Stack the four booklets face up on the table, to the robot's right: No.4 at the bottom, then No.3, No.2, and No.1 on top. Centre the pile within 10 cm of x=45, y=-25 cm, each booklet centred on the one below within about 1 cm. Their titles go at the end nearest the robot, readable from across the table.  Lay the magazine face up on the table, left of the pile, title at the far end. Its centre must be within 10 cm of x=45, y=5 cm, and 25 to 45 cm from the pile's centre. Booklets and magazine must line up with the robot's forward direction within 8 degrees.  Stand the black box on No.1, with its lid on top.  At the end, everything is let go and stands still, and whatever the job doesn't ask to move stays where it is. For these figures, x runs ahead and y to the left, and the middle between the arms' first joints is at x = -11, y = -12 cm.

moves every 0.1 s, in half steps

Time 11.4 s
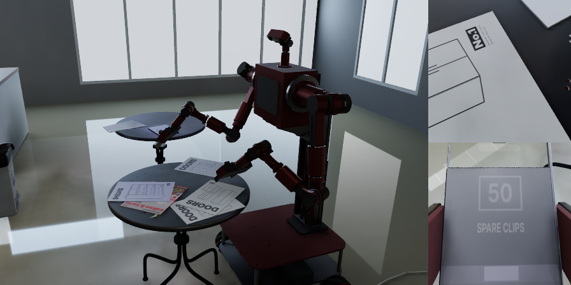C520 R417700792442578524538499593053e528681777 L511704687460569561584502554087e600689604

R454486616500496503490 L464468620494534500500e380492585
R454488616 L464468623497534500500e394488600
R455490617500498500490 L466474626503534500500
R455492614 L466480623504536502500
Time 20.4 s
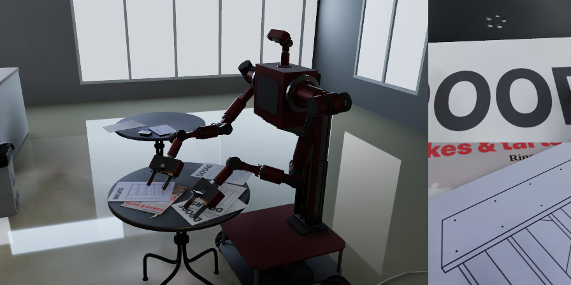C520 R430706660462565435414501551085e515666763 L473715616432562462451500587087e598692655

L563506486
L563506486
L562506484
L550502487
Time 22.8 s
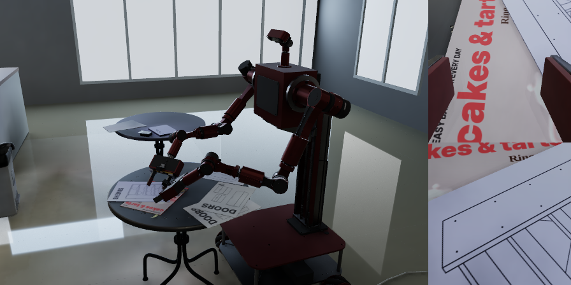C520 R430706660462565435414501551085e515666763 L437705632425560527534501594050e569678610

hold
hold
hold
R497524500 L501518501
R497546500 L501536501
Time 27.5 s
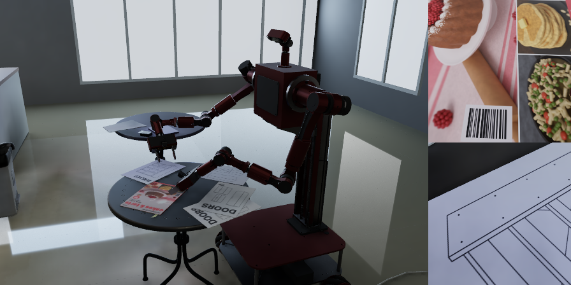C520 R435706745531559425407503464085e489669815 L452710664427562528535500594084e581688633

R520474533475542466500 L500534500
R521476538475544464493 L503524492500502500500
R520478536473542465493 L505516482500506500500
R515482537472542463494 L509506465500512500500
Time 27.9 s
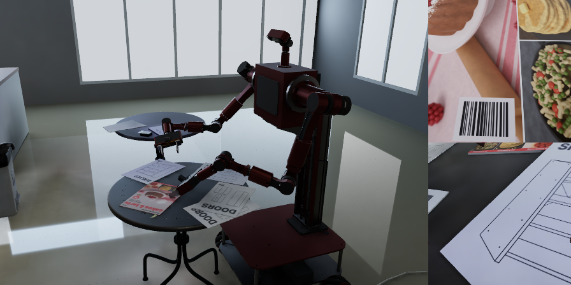C520 R439699754514534407404528496079e506682820 L452714663427561531539500592084e582689629

R514486536473544462500 L513502450500514500500
R514488536473542462495 L517504444499516499500
R511492536473542462500 L515502445499516499500
R508496536472542461500 L514502444500516500500
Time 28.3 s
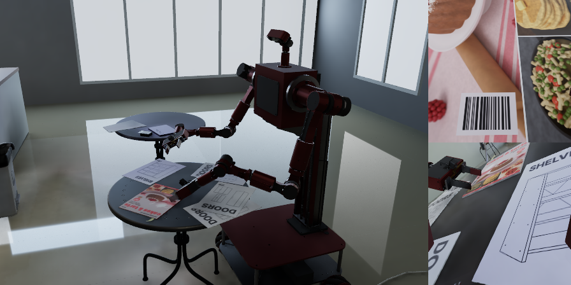C520 R441697761493516402416552514074e522690819 L455714654431561539549500587084e582686614

R506500536472540461500 L515504443500516500500
R503504536472538461494 L514502444499516499500
R501506534471538459494 L514502447499516499500
R499512531471540459500 L509492459500510500500
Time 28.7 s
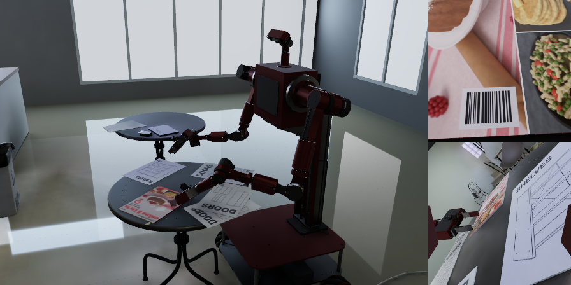C520 R441697770463500407445581522069e541693811 L458714642436561547560500580084e582680597

R494516529471540459500 L505482473500506500500
R490522528471538459500 L503464489
R489526526471538459500 L502448496
R485528522472538461500 L499468499
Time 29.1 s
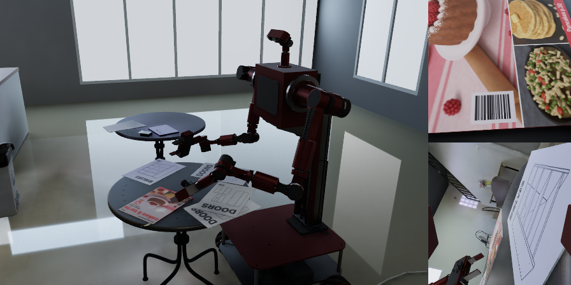C520 R438702776438497422479597513069e553693800 L459708640438561549561500579084e582678593

R482532519470538462500 L499492499
R484528512477528472500
R488522505484520479500
R494510503492510488500
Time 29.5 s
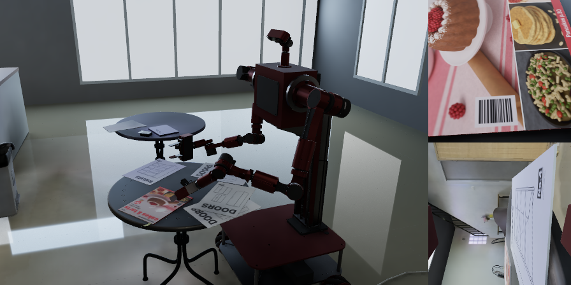C520 R435707778424499436499600500069e559690791 L459707640438561549561500579084e581677593

hold
hold
hold
hold
R490518495500498500487 L510486520510500488500
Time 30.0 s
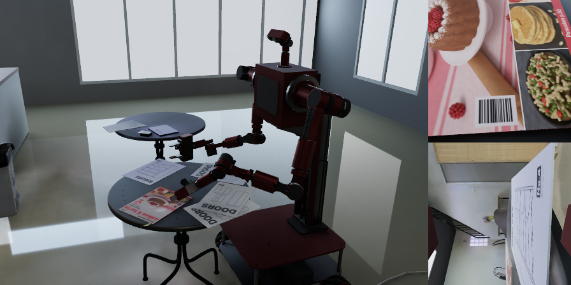C520 R435708778423500436500600500065e558690790 L460707640439562549561498579084e580677593

R482538492500496500487 L519470542519502477500
R472542485500494500483 L527446565530506467494
R467538479500494500486 L535434585540508458494
R460524469500498500484 L534428591541510456493
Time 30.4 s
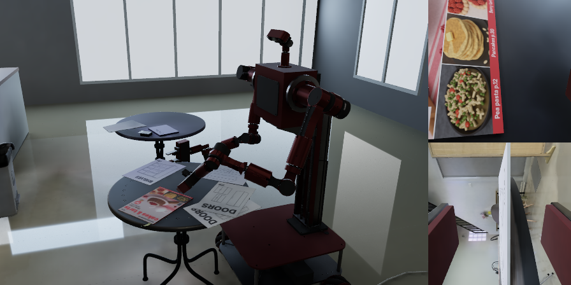C520 R430716775426500433500600500042e552691793 L467697654458562566559463572078e572672594

R455514463500500500487 L536428589541514456495
R463504469500500500480 L536428586541516456494
R473500476500498500483 L536428586541516456496
R485500487500500500476 L536430584540518458495
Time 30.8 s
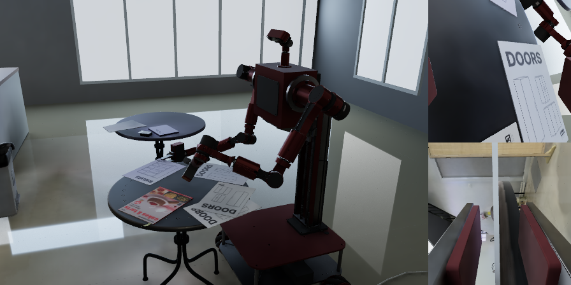C520 R423718769426500433500600500011e546690792 L475683672486548586547426549070e560666600

R494500497500500500480 L535432582539520456500
L535432579537520455500
L538434577537520455500
R504472496500492500500 L539436575537520455500
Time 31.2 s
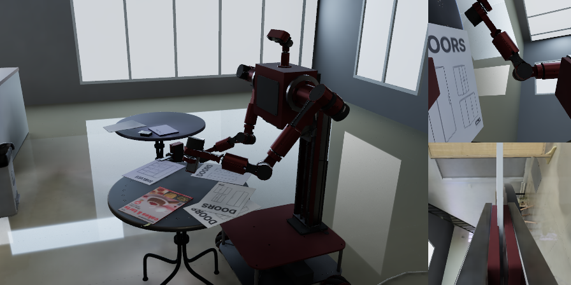C520 R422717768426500432501600500002e545690793 L483669689512523597522405520067e551662610

R507446493500484500500 L541438574536518456500
R522426485501464501499 L531452558527514467500
R539414475503444500500 L524466541519510477500
R555424471506438500499 L513484520510506488500
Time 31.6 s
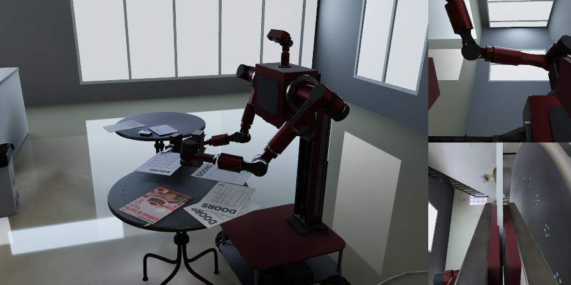C520 R429701764451501413501600500002e539691801 L489660699523502597501400501067e549662618

R568438468507438499499 L503496506
R580450460507438499500
R588458454507438502499
R593462450506438500499
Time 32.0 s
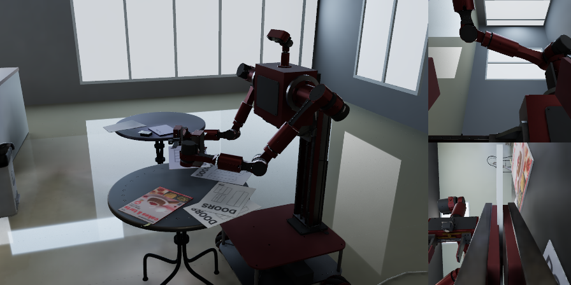C520 R447690754495505400500600505002e526690810 L489660699524501597500400500067e548662619

R593464447503438500499
R590458444500438500499
R586452443499438499500
R575440442496440498499
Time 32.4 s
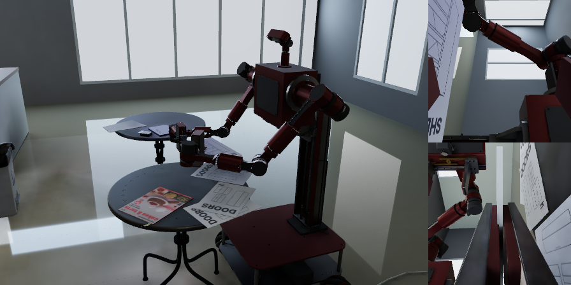C520 R465681743540505408498600504002e514685807 L489660699524501597500400500067e548662619

R565430443493440498499
R543438455493454498499
R524450470494468497499
R511474485497484497499
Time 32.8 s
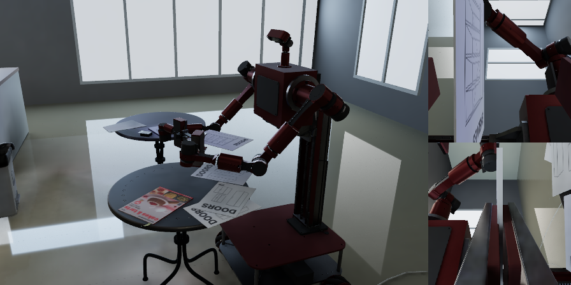C520 R473669734565500424499600499002e502676798 L489660699524501597500400500067e548662619

R502492496
hold
hold
hold
L505522517500498500484
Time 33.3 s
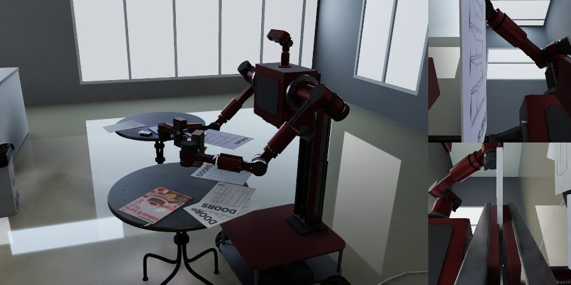C520 R473669734566500425499600499002e502675797 L489660699524501597500400500067e548662619

L511542536500496500484
L516542559499498499478
L517532571500500500482
L514516563500500500477
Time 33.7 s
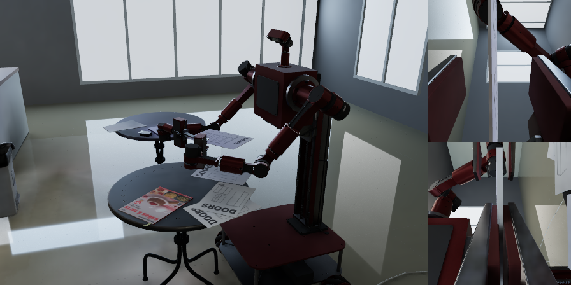C520 R473669734566500425499600499002e502675797 L492668712522500597501400500030e552667626

L513506550500500500481
L507502526500500500475
L502502509501500499480
hold
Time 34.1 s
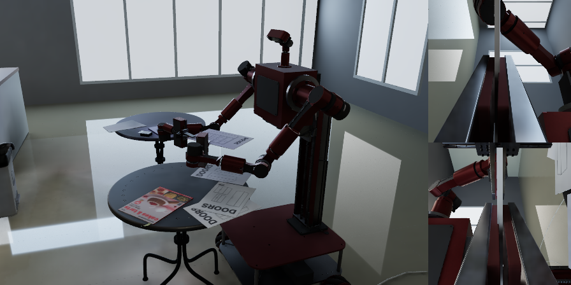C520 R473669734566500425500600499002e502675797 L493668717523501597500400501002e553668629

hold
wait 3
R500500500500500500525
R500500500500500500525
R500500500500500500508
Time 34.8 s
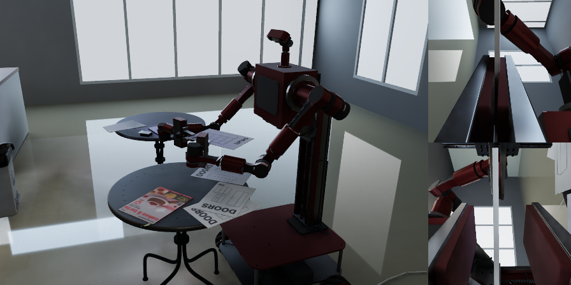C520 R473669734566500425500600499026e502675797 L493668717523500597501400500002e553668629

hold
hold
hold
R485500519500500500510
R470500536500500500510
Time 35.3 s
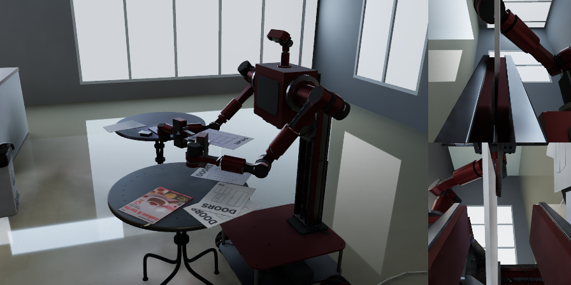C520 R472670736566499425500600499034e500675799 L493668717523500597501400500002e553668629

R454500553500502500507
R444500563500502500505
R451500553 L489522485488496505499
R464498541 L478544474477492508499
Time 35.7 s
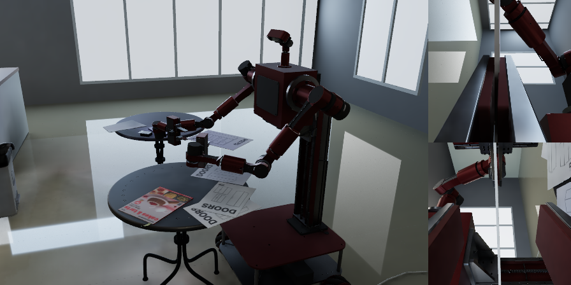C520 R463670747565499424500600499040e492671807 L492669716522502598502400502002e553668629

R482500522 L461554463470486511498
R494500505 L445554458465484516498
L427536461467478514498
L415518467470474511498
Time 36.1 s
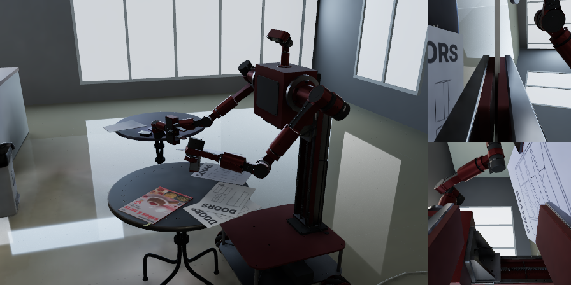C520 R461670749566499424500600499040e490669808 L481680709508527596509404527002e551666622

L398498474474468510498
L385484481478464512498
L380476488483460511498
L380476491484456509498
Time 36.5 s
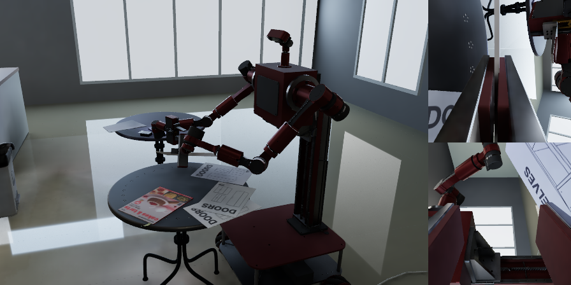C520 R461670749566499424500600499040e490669808 L457679703480543588504410544002e547661621

L386488494486454508498
L390502495487452507498
L405524495486454505498e498504557
L417542492484456501498
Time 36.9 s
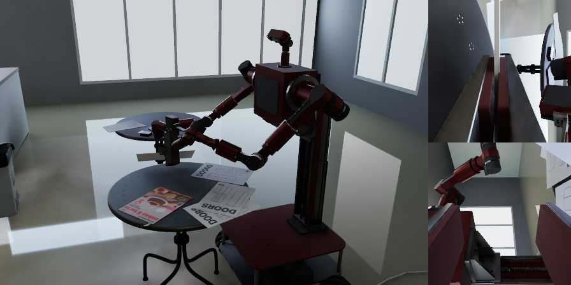C520 R461670749566499424500600499040e490669808 L431680701447551568488416553002e545660630

L444542495489468500499
L468532497492480500498
L485520498496490498499
L496506501
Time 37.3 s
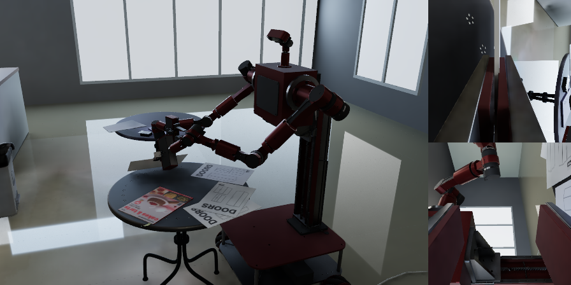C520 R461670749566499424500600499040e490669808 L425686700439555557480419556002e545661637

hold
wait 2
L506516489
L512532478
L511532482501502499515
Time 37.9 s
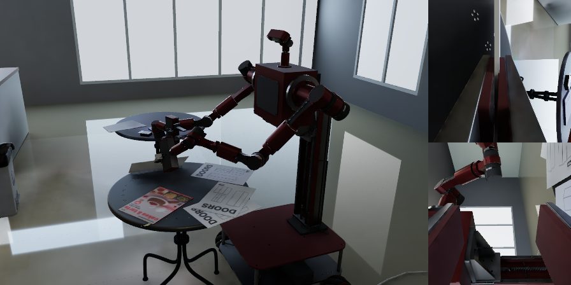C520 R461670749566499424500600499040e490669808 L427690699439554558481419556006e547663636

L505524490501500499515
L502520493500500500520
L502520493500500500514
L502520496500500500518
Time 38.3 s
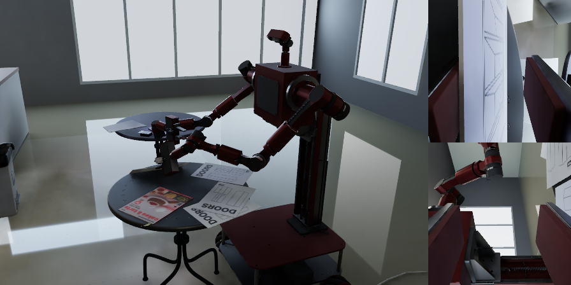C520 R461670749566499424500600499040e490669808 L427693698439554558481419555036e548664635

L501522499500500500514
L501522499500500500518
L500522500500500500514
L499524501499500499518
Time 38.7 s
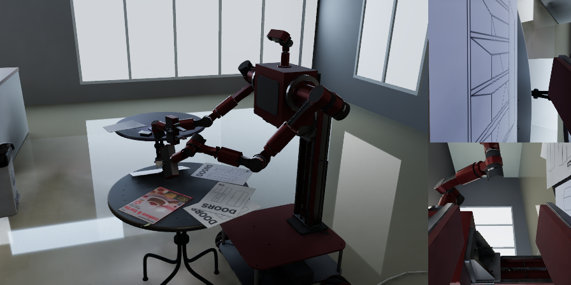C520 R461670749566499424500600499040e490669808 L427698697439554558481419556064e548665635

L500524503499500499514
L500528500
L500534497
L508520479
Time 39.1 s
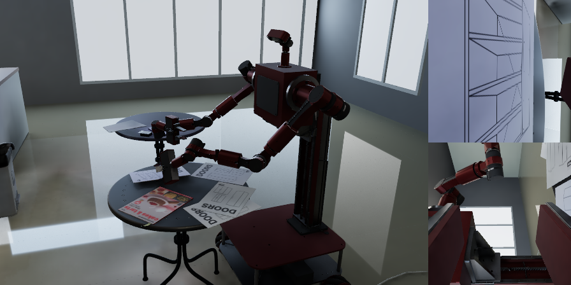C520 R461670749566499424500600499040e490669808 L427704696440555558481419556073e549665634

L514502462
L519490447
L522484439
L537482472500502506500
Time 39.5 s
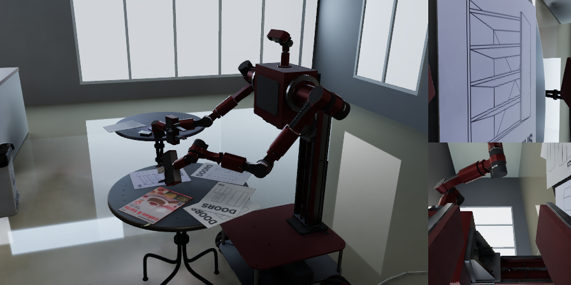C520 R461670749566499424500600499040e490669808 L431701687439554558482419556073e555670629

L552484509501502513500
L582482530502502517500e590574521
L605476537503500519500e612582533
L613480537508496514500
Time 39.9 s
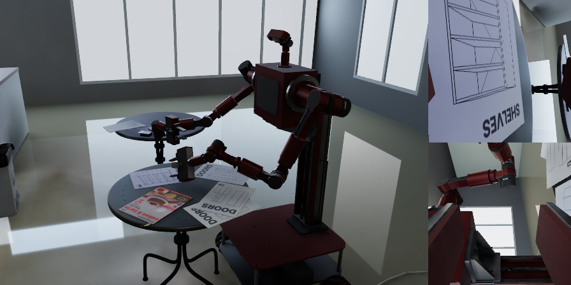C520 R461670749566499424500600499040e490669808 L446695692434545559492416554073e570682631

L615482533511492512500
L616484529514490509500
L618486528517488506500
L619488526521484505500
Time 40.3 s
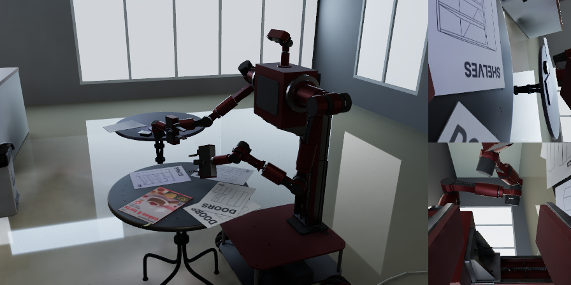C520 R461670749566499424500600499040e490669808 L473691698425533558495411544073e601695643

L618488525524482502500e660516595
L621494522525482501494
L619496521527482500494
L621502519528480498500
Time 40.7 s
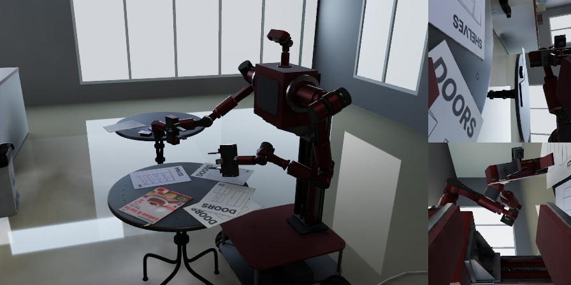C520 R461670749566499424500600499040e490669808 L498689702417521552491404525068e635694660

L622504518528480498500
L622512518527482500500
L620516518527482500500
L621526519524482500500
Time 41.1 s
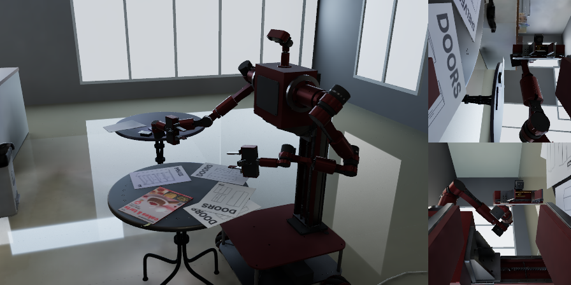C520 R461670749566499424500600499040e490669808 L519689705411511544491401507068e664684668

L621530519520482501500
L618538522514484503500
L614544523511486506500
L605554526501486507500
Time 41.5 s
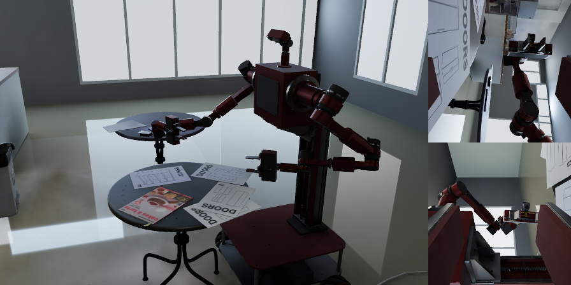C520 R461670749566499424500600499040e490669808 L546698709405503532495400494068e685673659

L598558527494488508500
L571546521491492508500
L547536516490494507500
L522518507494496503500
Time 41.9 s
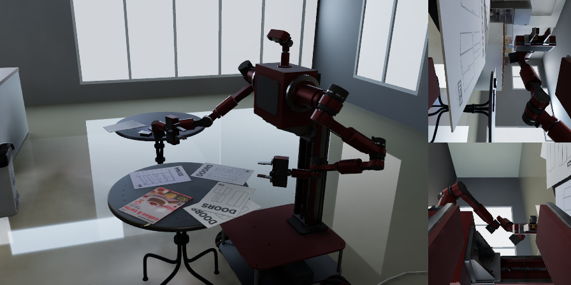C520 R461670749566499424500600499040e490669808 L559707714404500526500400500068e689670656

L506504503
hold
hold
hold
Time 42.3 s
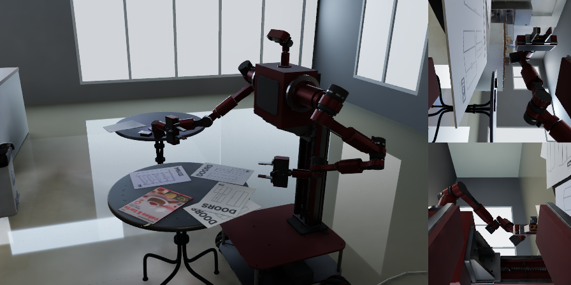C520 R461670749566499424500600499040e490669808 L560707714403500526500400500068e689671656

R523508501500494500511 L491518502500500500488
R544514500500488500511 L481536503500500500488
R571524500500486500518 L466542507500500500485
R589532500500486500515 L456540508500500500487
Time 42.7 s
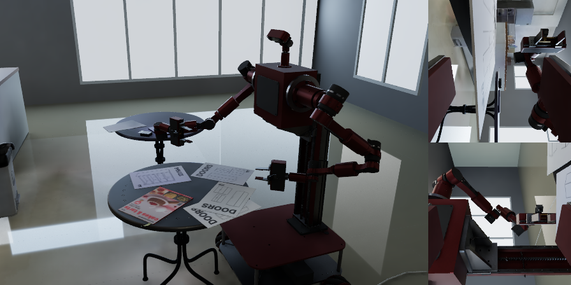C520 R471673749571500430499600499065e495673806 L555714716404500526500400500047e683675657

R575528499500490500500 L447524510501500501483
R552518498 L441512513501500501487
R524508500 L451504512500500500481
R506502500 L463502510500500500484
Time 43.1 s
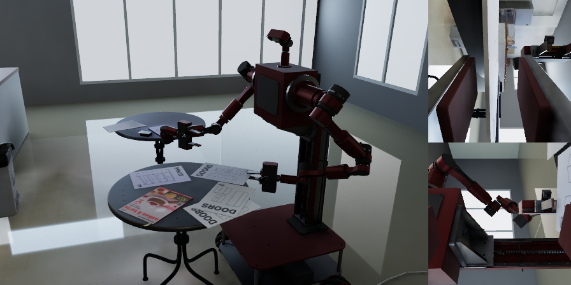C520 R481677749574500432500600500066e504679804 L545716718403500526500400500021e675679661

L480500505500500500477
L494500500500500500481e498498510
hold
hold
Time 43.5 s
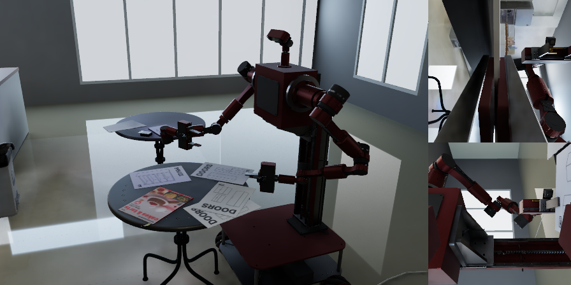C520 R481677749574500432500600500066e504679804 L543717718403500526500400500002e674680662

hold
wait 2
L500478497500502500498
L502456493501504501498
Re495500513 L502428476500518503498
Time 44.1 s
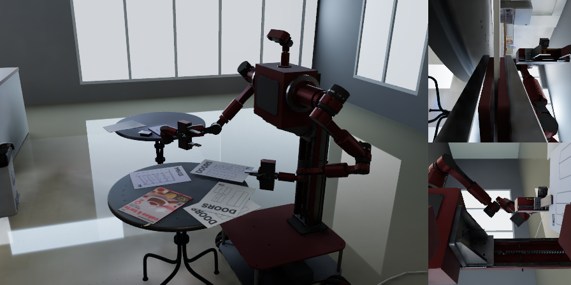C520 R481677749574500432500600500066e504679804 L542712717404499527500400499002e676679662

Re497502514 L506410462500532503498
L499414446500540503498
L494426437499546501498
L482438424497546500499
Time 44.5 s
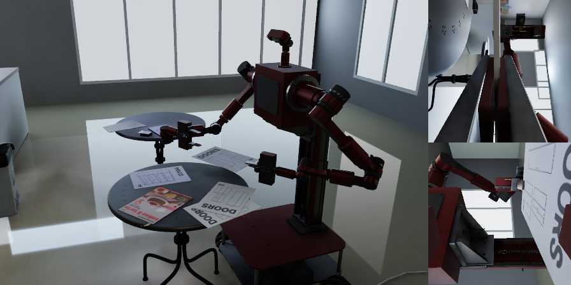C520 R481677749574500433500600499066e504679806 L542693705417498556501400499002e672683628

L474448415496546498499
L475462434497534500498
L479474451496520501498
L491488478499510501498
